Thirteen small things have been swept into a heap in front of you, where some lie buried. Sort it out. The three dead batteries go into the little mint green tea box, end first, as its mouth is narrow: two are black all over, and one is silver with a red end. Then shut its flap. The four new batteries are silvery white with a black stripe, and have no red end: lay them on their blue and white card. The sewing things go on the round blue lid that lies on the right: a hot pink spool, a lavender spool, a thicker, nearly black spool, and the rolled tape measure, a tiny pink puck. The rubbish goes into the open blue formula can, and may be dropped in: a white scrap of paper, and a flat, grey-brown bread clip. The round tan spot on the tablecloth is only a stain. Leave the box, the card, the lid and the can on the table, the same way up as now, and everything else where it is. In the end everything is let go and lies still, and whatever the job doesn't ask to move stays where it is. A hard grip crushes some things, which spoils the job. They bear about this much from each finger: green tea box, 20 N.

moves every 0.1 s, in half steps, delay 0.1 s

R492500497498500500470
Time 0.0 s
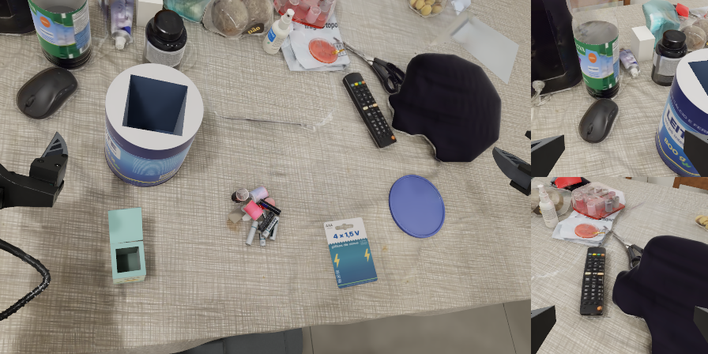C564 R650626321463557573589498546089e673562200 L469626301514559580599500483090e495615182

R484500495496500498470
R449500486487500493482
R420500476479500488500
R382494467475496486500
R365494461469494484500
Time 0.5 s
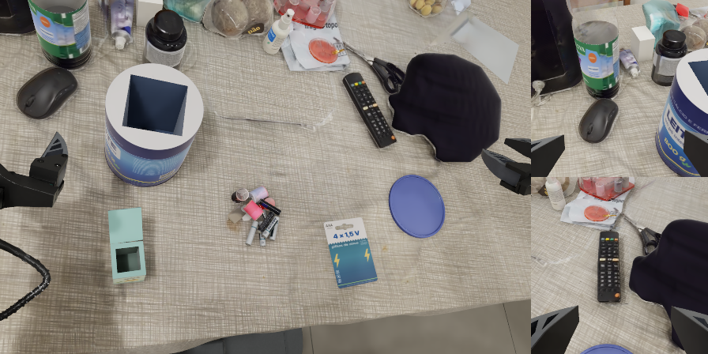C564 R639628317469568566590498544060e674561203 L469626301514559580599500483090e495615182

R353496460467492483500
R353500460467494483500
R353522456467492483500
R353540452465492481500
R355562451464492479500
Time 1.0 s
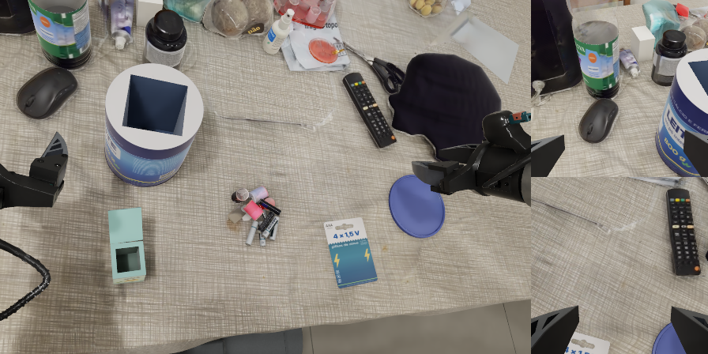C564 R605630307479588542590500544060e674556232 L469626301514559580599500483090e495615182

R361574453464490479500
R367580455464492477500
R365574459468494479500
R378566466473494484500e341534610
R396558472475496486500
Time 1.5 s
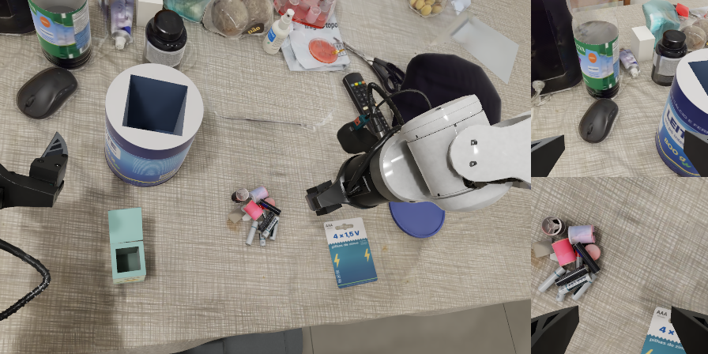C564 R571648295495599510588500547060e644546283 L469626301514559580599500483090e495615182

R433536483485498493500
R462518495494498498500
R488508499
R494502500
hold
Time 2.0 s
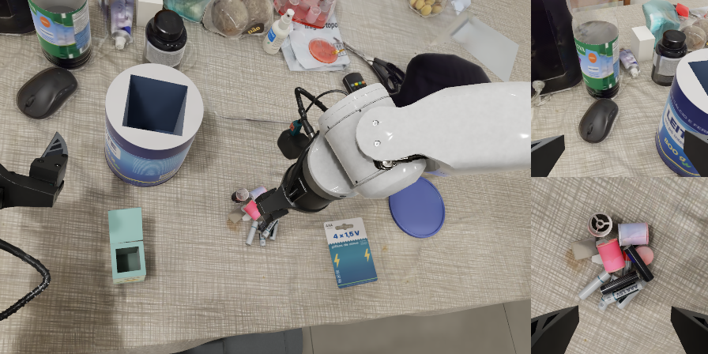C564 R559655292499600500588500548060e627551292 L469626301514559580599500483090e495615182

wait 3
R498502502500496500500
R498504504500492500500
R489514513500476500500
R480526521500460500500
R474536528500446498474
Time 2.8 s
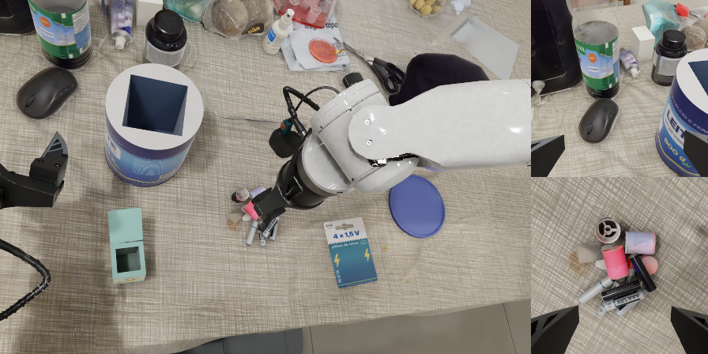C564 R557657294499600500580501560060e624552292 L469626301514559580599500483090e495615182

R471542534500438498474
R474538530500444500485
R478532524500454500500
R485518517500472500500e457482507
R491510507500488500500e457464507
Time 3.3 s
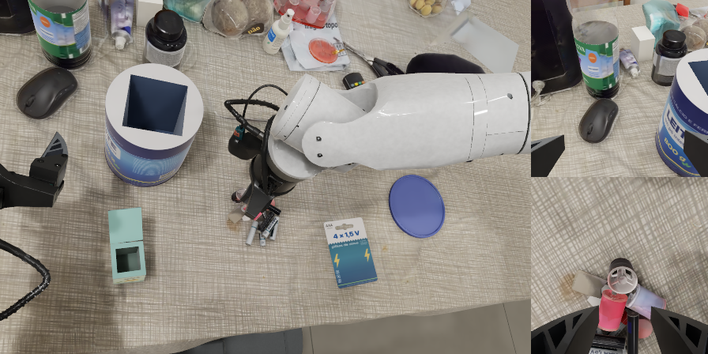C564 R550666301499600499544501590034e615558294 L469626301514559580599500483090e495615182

R503504510502494496500
R506504504
hold
hold
hold
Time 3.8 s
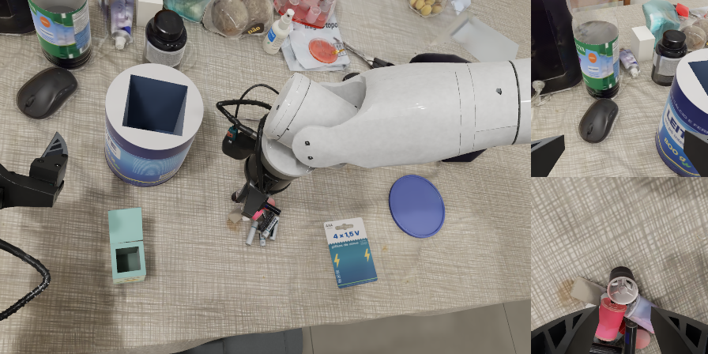C564 R550666302500600500541500591034e610554294 L469626301514559580599500483090e495615182

R498508502
R494516504
R488538503
R486558503e452516498
R490550501e454506498
R502532502
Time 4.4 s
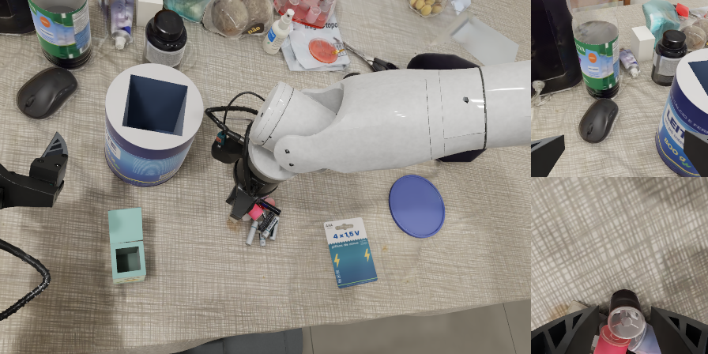C564 R547674302500600499540501591034e605557294 L469626301514559580599500483090e495615182

R502516502
R500510498
R498504500500500502478e488490501
R500502500500500502478e488488501
R502500502502500500488
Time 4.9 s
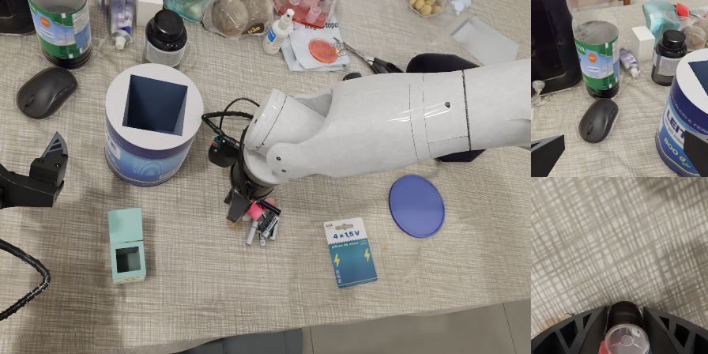C564 R547678303500600500540500591023e601557294 L469626301514559580599500483090e495615182

R500500496500500500491
R500500496500500500491
R498500498500500500491
hold
hold
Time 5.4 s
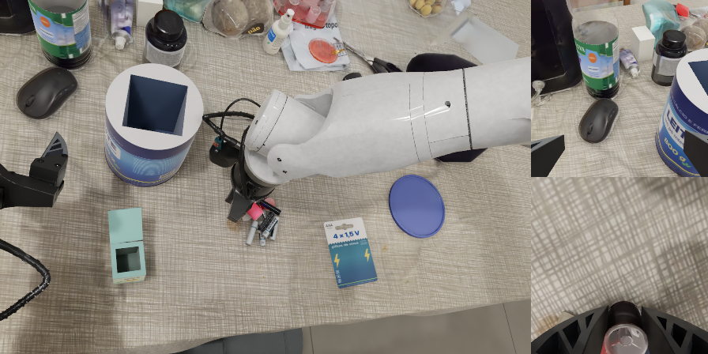C564 R547678303500600500540500591022e601556294 L469626301514559580599500483090e495615182

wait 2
R500490500
R502480500
R502460500
R502448502
R518462503500496500490e508452501
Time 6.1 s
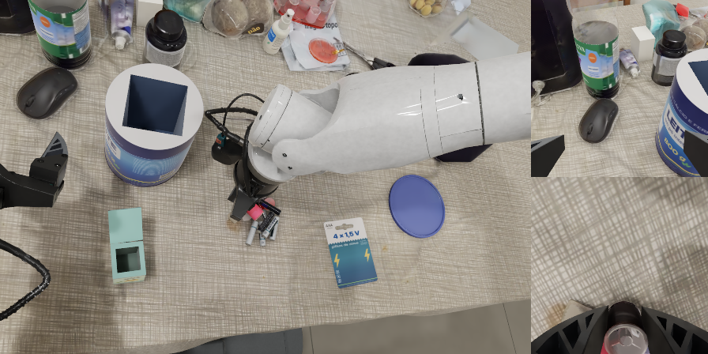C564 R547672303500600500540500591022e602553294 L469626301514559580599500483090e495615182

R538484505500492500490e514460499
R583498511500486498490
R612500511500484500490
R633500512500482498490
R638500511498480498490
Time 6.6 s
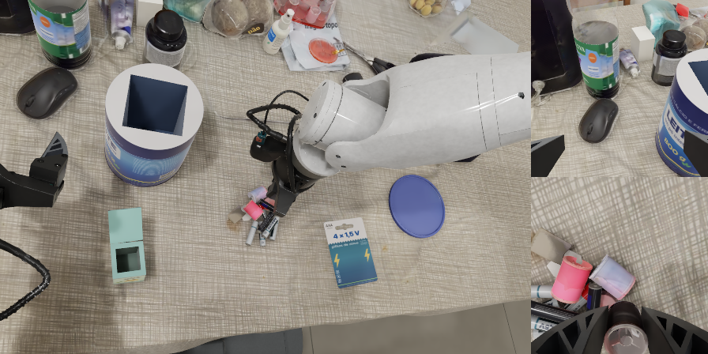C564 R564669305499600501529499596022e612543294 L469626301514559580599500483090e495615182

R639500513498480498490
R639500513498482498490
R640500511498482498490
R642500511500480498490
R642500511500480498490e569482467
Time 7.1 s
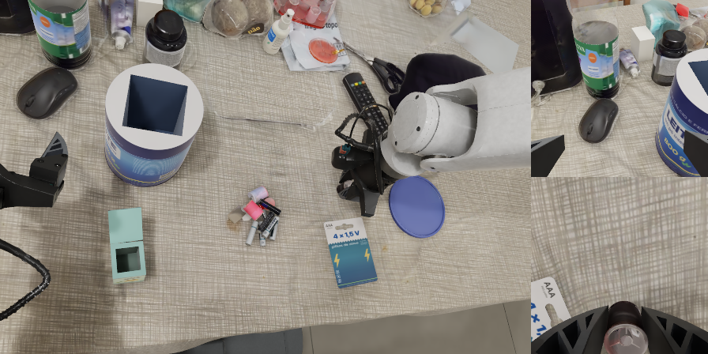C564 R598669309499600500509500600022e629535289 L469626301514559580599500483090e495615182

R640500511498482498490e565488467
R639500515500482500490
R641500517500482500490
R631500512500484498490
R619500513500486496490
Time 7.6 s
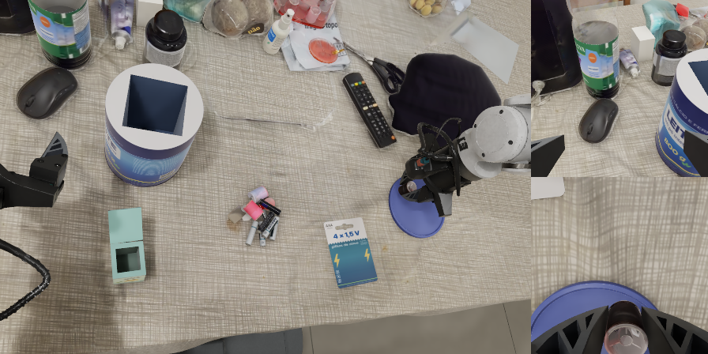C564 R631669312499600500489500599022e643533282 L469626301514559580599500483090e495615182

R580514508500490498490
R552530506e516530497
R522532500
R508524501
R500514504
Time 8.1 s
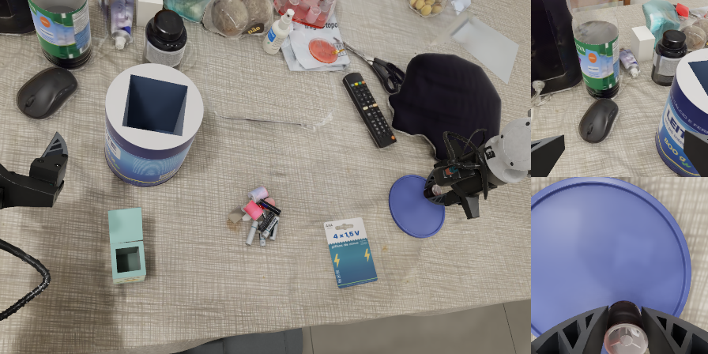C564 R646674313500600500484500599022e647537280 L469626301514559580599500483090e495615182

R500508502
R498502504500498500514
R498500502500498500508
R500500502500498500505
hold
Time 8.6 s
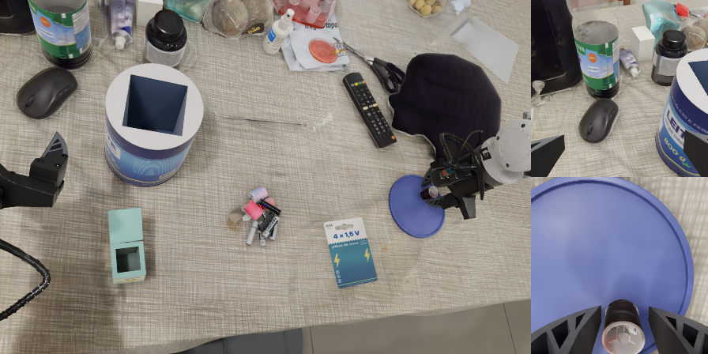C564 R646675314500600500483500599031e646538281 L469626301514559580599500483090e495615182

hold
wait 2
R500490500
R500480500
R494462498
R490448493
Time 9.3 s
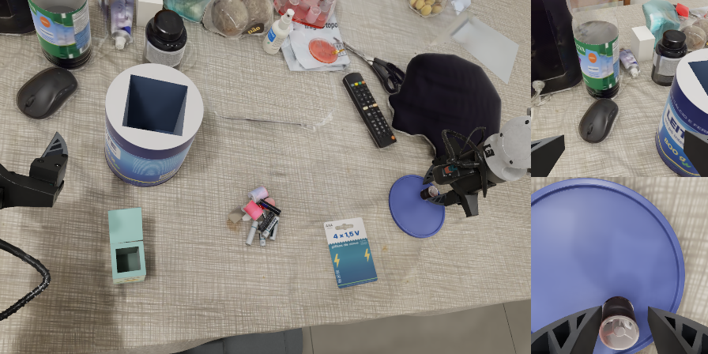C564 R646672314500600500482500598030e646536280 L469626301514559580599500483090e495615182

R461462491500494500500
R435486485500488500500
R399498478500482500500
R377498478500478500500
R364498473500478502500
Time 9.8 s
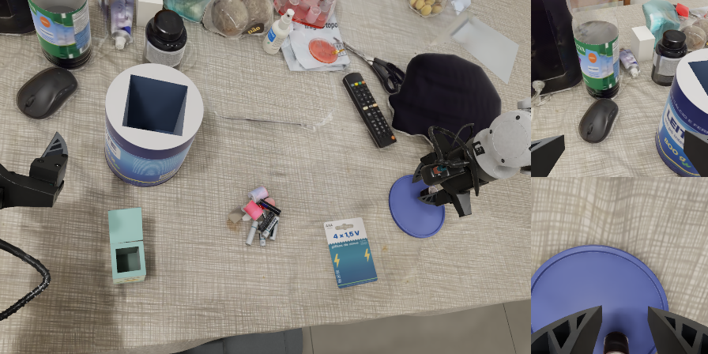C564 R631666311501600500474500596030e642530281 L469626301514559580599500483090e495615182

R366500473500478502500e456508525
R366500471498476502500e452514526
R364500471498476502500
R364500471498476500500
R366502471500476500500
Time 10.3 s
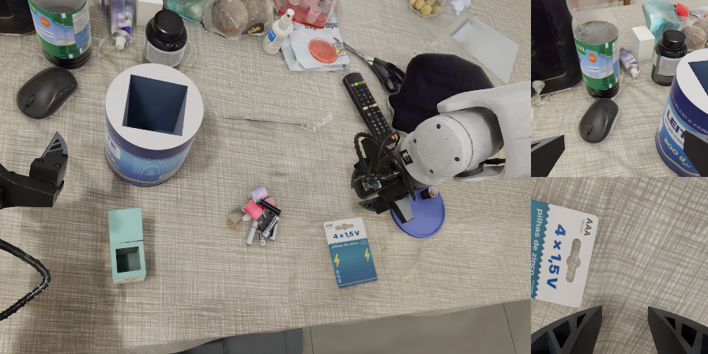C564 R597666306500600500455500589030e628531288 L469626301514559580599500483090e495615182

R366500471500478502500
R366500471500478502500
R368500476500476500500
R369500476500476500500e417530510
R387500481500482500500e431528505
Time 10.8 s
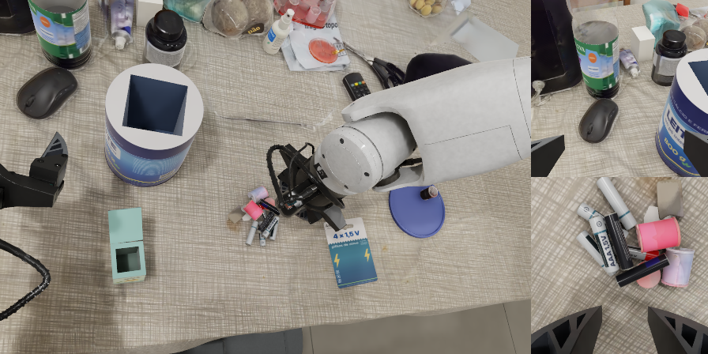C564 R564666299500600500438500579030e607536293 L469626301514559580599500483090e495615182

R405500485500486502500
R442500491500490500500
R470500494
R492500499
hold
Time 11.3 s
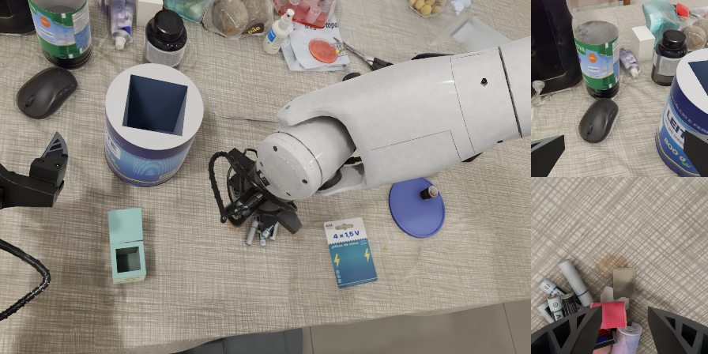C564 R548666296500600500431500572030e596540293 L469626301514559580599500483090e495615182

hold
hold
R496510496
R492518493
R489542487500498500500
R489562489
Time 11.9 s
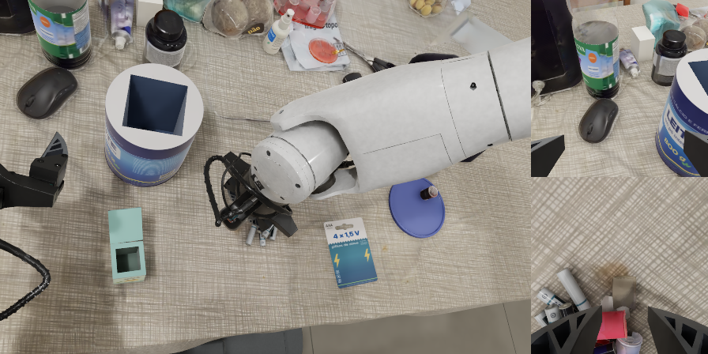C564 R546669295500600500431500572030e594542293 L469626301514559580599500483090e495615182

R497558492
R500540498
R500520502
R502510500
R502504502
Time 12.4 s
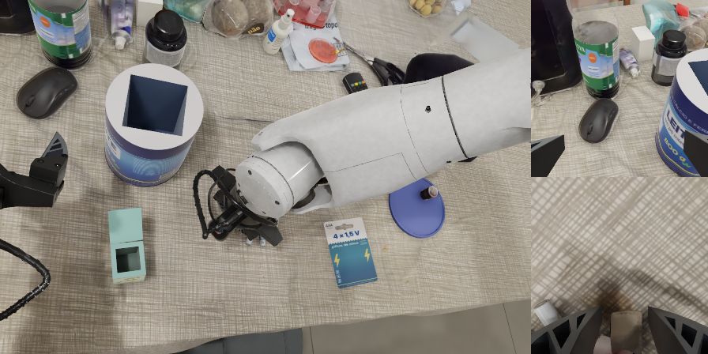C564 R545679294500600499431501572030e591551293 L469626301514559580599500483090e495615182

R502504500
hold
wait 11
R500502502502498500478
R500502502502498500478
R500500502502498502488
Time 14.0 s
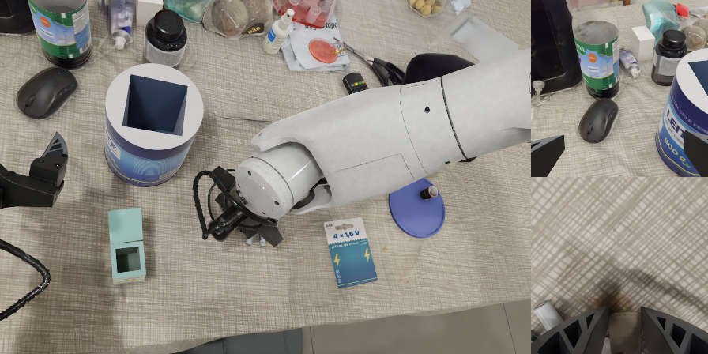C564 R545679294500600499430501572020e591551293 L469626301514559580599500483090e495615182

R502500500500498500491
R504500498500500500491
R504500500500500500491
hold
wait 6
R500492500
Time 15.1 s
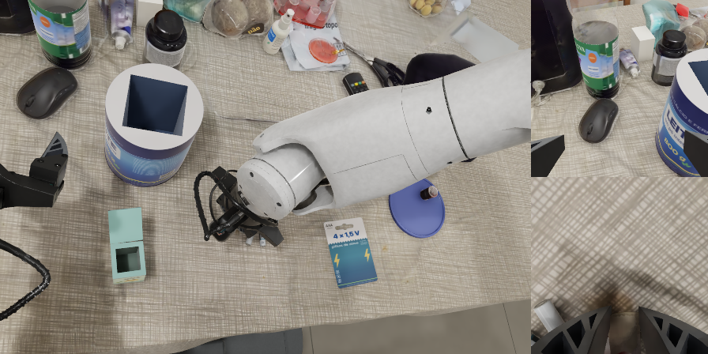C564 R545679294500600500430500571019e591550293 L469626301514559580599500483090e495615182

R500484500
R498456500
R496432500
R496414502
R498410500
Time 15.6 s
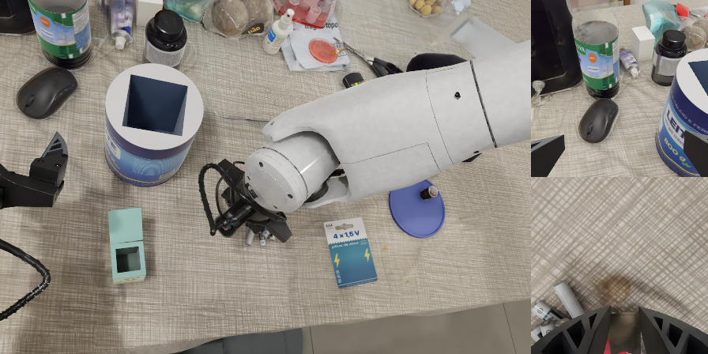C564 R546669294500600500430500571016e594542293 L469626301514559580599500483090e495615182

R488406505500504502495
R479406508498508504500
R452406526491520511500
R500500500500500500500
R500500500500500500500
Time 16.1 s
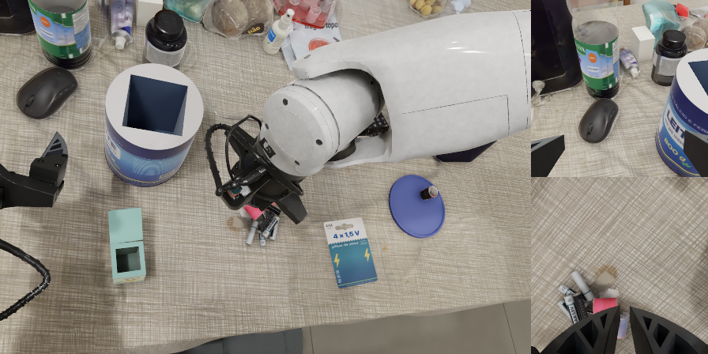C564 R541649296497600498435500576007e599529291 L469626301514559580599500483090e495615182

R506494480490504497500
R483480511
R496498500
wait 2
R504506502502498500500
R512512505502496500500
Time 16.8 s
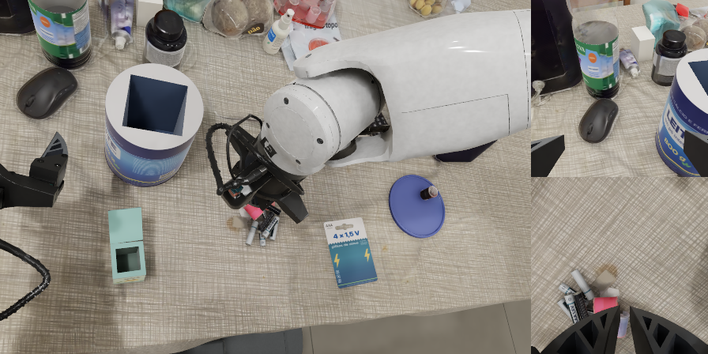C564 R542648295498600496435502576007e599529291 L469626301514559580599500483090e495615182

R537540511504488498500
R559564517506482496500
R561576513504486494531
R547574510502488496531
R526550506502494498519
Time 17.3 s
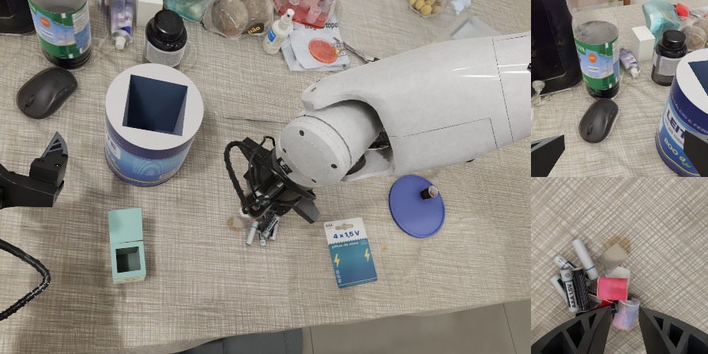C564 R552661298499600500427500568027e600533292 L469626301514559580599500483090e495615182

R510528503
R500510502
R502504502
hold
hold
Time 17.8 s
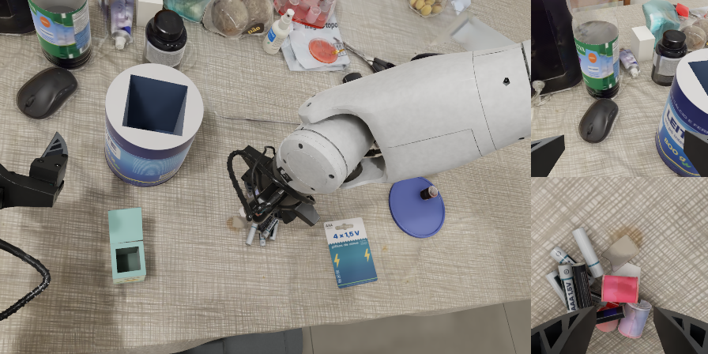C564 R554666299500600500426500567038e599538293 L469626301514559580599500483090e495615182

hold
R498516498
R496532494500502500500
R497546490
R497552492498504500500
R498536496
R500516500
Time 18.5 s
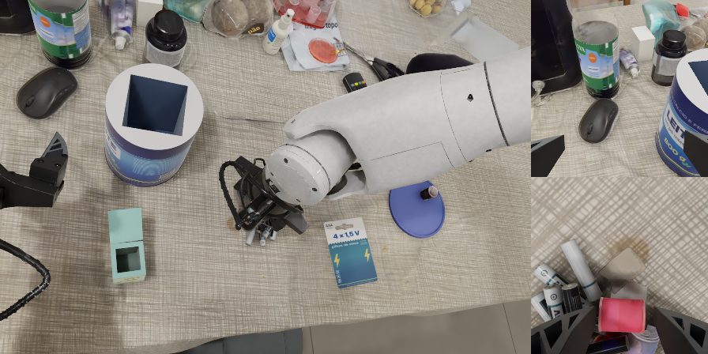C564 R553675297500600500427500568038e597545294 L469626301514559580599500483090e495615182

R500504502500500500481
R500502498500500500481
R500500498500500500489
R500500498500500500490
R500500498500500500490
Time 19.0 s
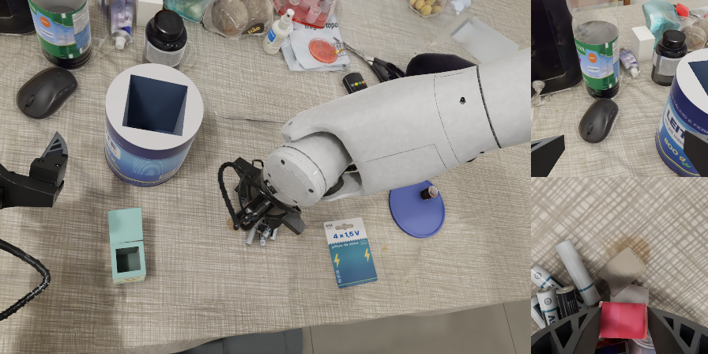C564 R553676298500600500427500569029e597545294 L469626301514559580599500483090e495615182

R500500498500500500491
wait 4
R500488500
R500478500
R506462502
R514452503
R546466506500508500490
R576486506500512500490
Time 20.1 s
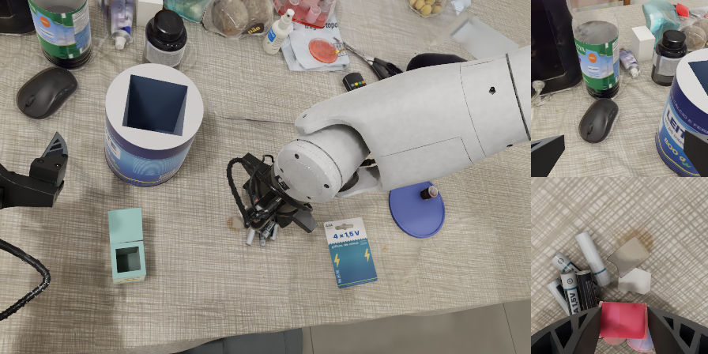C564 R556669297500600500427500569029e601540293 L469626301514559580599500483090e495615182

R614498507500516498490
R630500508500516500490
R640500507500518500490
R640500507500520500490
R638498507500520500490e603486468
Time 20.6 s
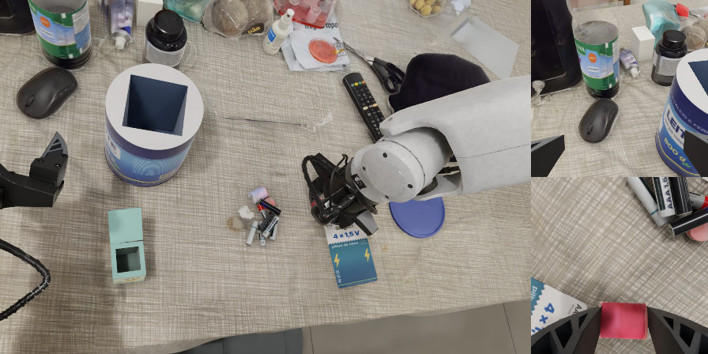C564 R585668299500600500437500578029e621534291 L469626301514559580599500483090e495615182

R638498509500520500490e599490462
R638500507498520500490
R640500507498520500490
R642500511500520498490
R642500511502520498490
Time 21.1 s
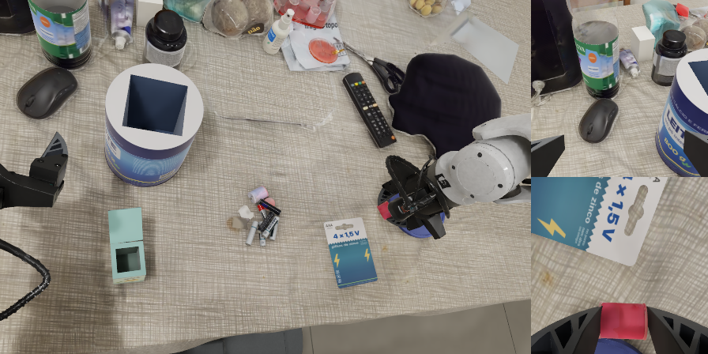C564 R619668301499600499450500587029e642531281 L469626301514559580599500483090e495615182

R630500510502518498490e562502453
R620500509500518498490e556506456
R582514506500512500490
R552530506502508500490
R522532502
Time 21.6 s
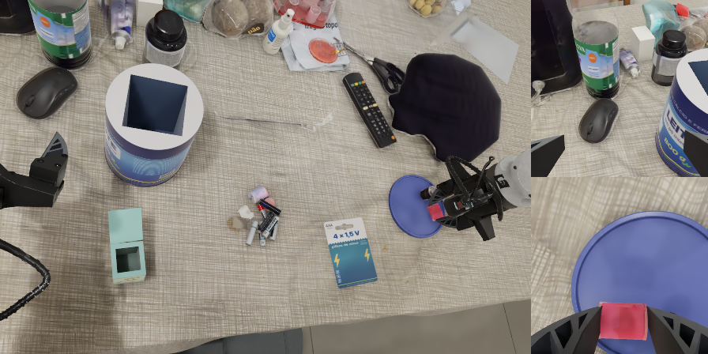C564 R646670302500600500462500592029e654532273 L469626301514559580599500483090e495615182

R508524503
R500514506
R500506504
R500502506500500500514
R500500506500500500508
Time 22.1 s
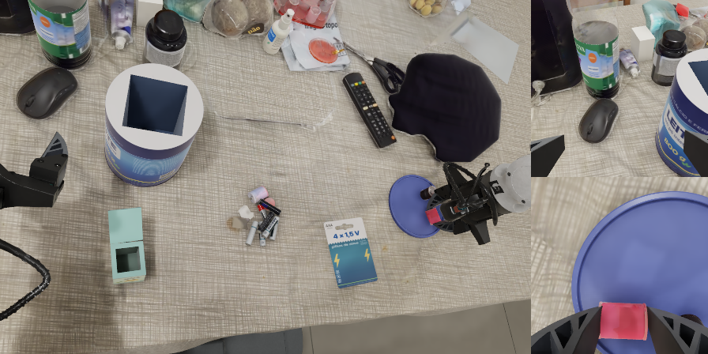C564 R648674302500600500463500593030e654536274 L469626301514559580599500483090e495615182

R500500506
hold
hold
hold
hold
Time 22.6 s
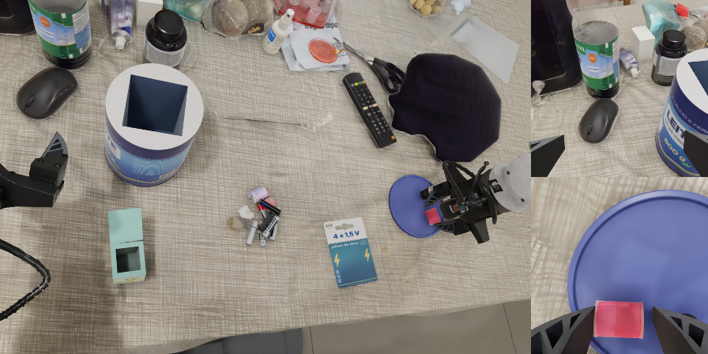C564 R648675303500600500463500593036e654536274 L469626301514559580599500483090e495615182

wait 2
R498490500
R494480500
R472464496
R450454492
R412468493
R388488491
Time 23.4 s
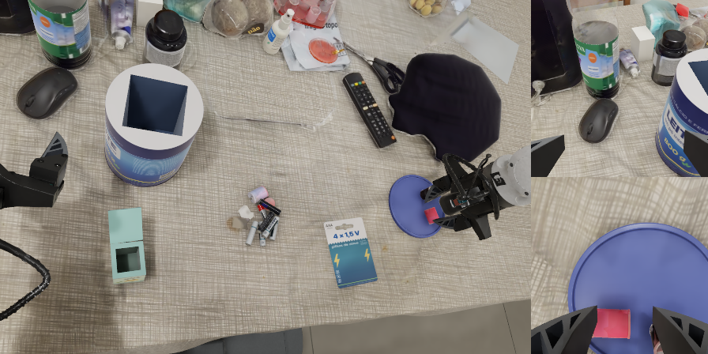C564 R640667303500600500464500593036e653531273 L469626301514559580599500483090e495615182

R370498490500500502500
R366500490
R364500491
R364500491500498502500
R366500492e449534538
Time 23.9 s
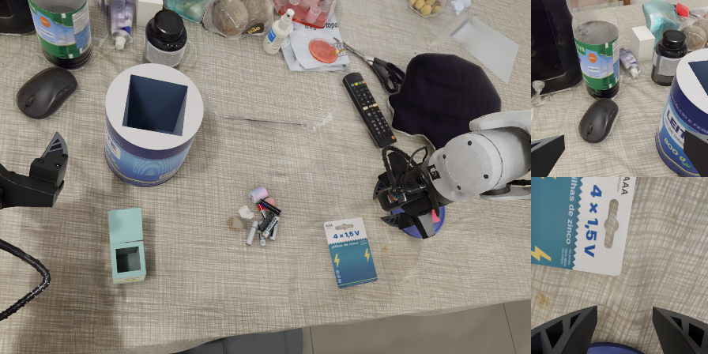C564 R609667301500600500465500594036e642533282 L469626301514559580599500483090e495615182

R366500490500500500500e443538538
R366500492
R364500495
R368500496502500502500
R370500494
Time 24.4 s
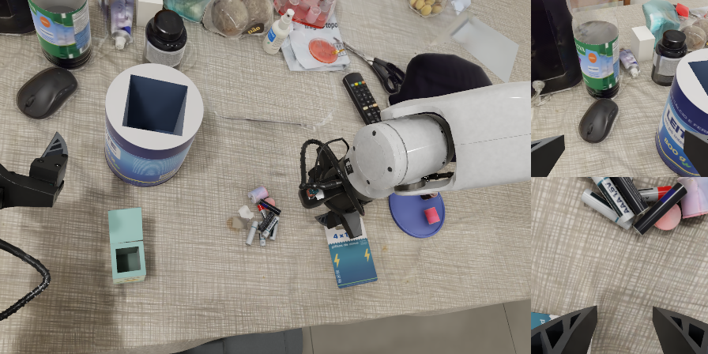C564 R576667299501600499467501594036e625542291 L469626301514559580599500483090e495615182

R390500495
R408498497
R446500500
R472500502500502500500
R494500502e480490500
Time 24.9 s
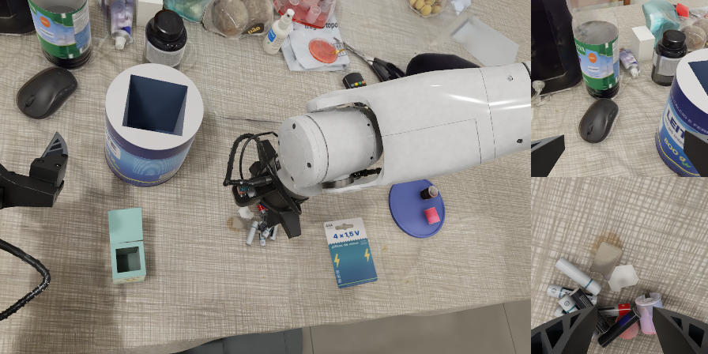C564 R553666297500600500467500594036e610548294 L469626301514559580599500483090e495615182

Re484486501
R504500504
R504502502
R504502502
R504502502
hold
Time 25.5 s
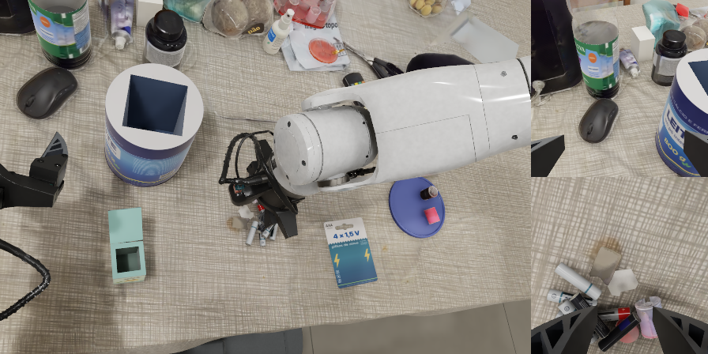C564 R553667297500600499468500595036e608547294 L469626301514559580599500483090e495615182

hold
hold
R496500498500506500489
R492500495500512500489
R477500482500530500494
R466500473500548500500e498534502
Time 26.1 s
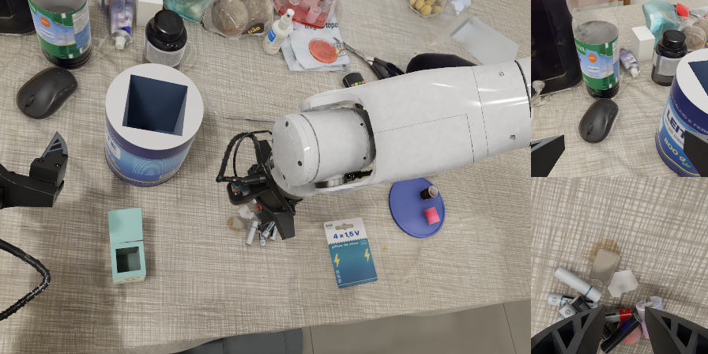C564 R552667297501600500475500597026e608549294 L469626301514559580599500483090e495615182

R464528469498544504500e482542501
R472552478500534502500
R485558483498520500500
R491550491498506500500
R496530500e462494499
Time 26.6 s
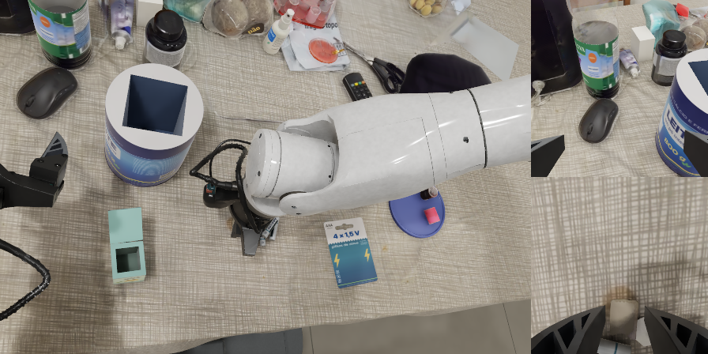C564 R546676292500600500505500600026e605559294 L469626301514559580599500483090e495615182

R500516496e462476501
R502504504
R504504500
hold
Re488490499
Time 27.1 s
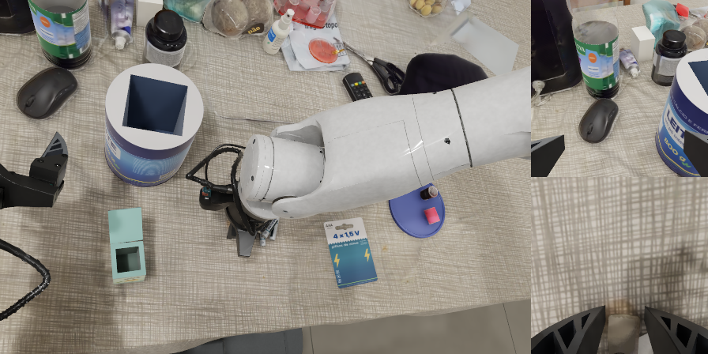C564 R546679292500600500505500600026e600558294 L469626301514559580599500483090e495615182

Re488490499
hold
hold
hold
R500502498500500500483
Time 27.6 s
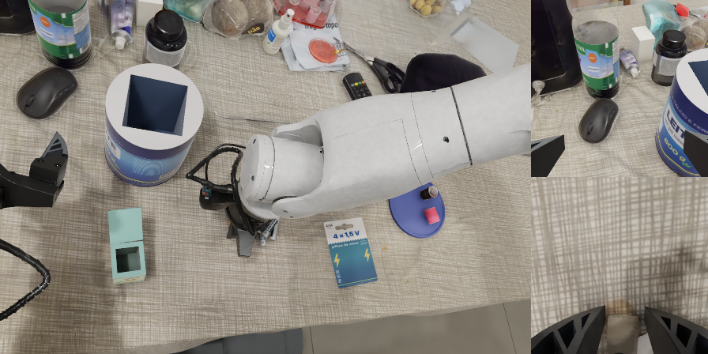C564 R546679292500600500505500600026e598557294 L469626301514559580599500483090e495615182

R500502498500500500483
R500502500500500500490
R500502502500500500491e488492499
R500502502500500500491e488492499
R502502502
